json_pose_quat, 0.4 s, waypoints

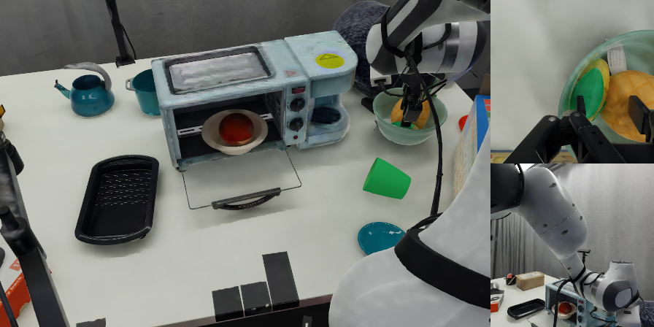R 637 -266 92, 16 -7 -98, 92 -34 17, 49. Camera -109 197 722, 72 -9 -69, -15 -99 -4
{"arm": {"position": [0.637, -0.266, 0.092], "rotation": [0.073, 0.818, 0.568, 0.047], "gripper": 0.049}}

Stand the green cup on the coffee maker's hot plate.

{"arm": {"position": [0.613, -0.263, 0.176], "rotation": [0.070, 0.818, 0.569, 0.048], "gripper": 0.088}}
